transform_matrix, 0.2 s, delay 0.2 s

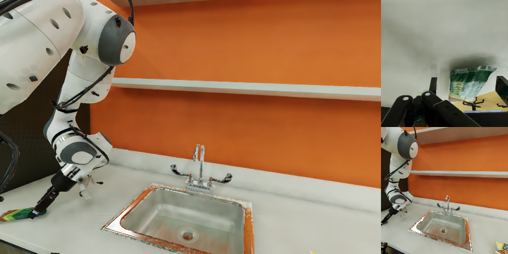R 340 322 17, -40 54 -74, -80 -60 -1, 75. Camera -94 -351 441, 95 27 -16, 28 -96 6
matrix: 0.448 -0.799 -0.401 0.340 -0.587 -0.601 0.542 0.322 -0.674 -0.007 -0.738 0.017; gripper: 0.075

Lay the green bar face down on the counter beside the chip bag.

matrix: 0.450 -0.799 -0.400 0.339 -0.592 -0.602 0.536 0.321 -0.669 -0.004 -0.744 0.016
